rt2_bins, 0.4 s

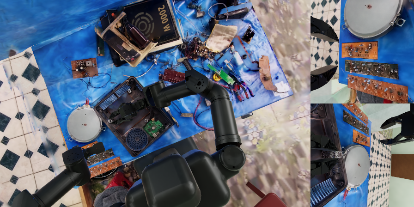R 375 139 69, 4 86 -50, 100 -5 1, 17. L 290 375 111, 3 27 -96, -99 13 1, 58. Camera 245 -57 1401, 7 -4 -100, -49 -87 0

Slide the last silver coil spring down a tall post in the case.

0 128 128 124 128 128 128 224 128 128 128 128 128 128 99
